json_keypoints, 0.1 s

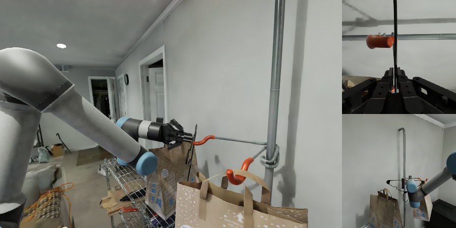R 564 -31 350, 63 -77 -14, 9 -10 99, 6. Camera 196 -427 525, 58 80 -15, 81 -59 -3
{"arm": {"points": [488.9, 61.2, 366.3, 562.9, -29.5, 336.9, 565.2, -32.2, 362.2]}}

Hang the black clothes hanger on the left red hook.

{"arm": {"points": [490.7, 58.4, 343.1, 564.9, -32.7, 316.4, 566.8, -34.8, 336.4]}}
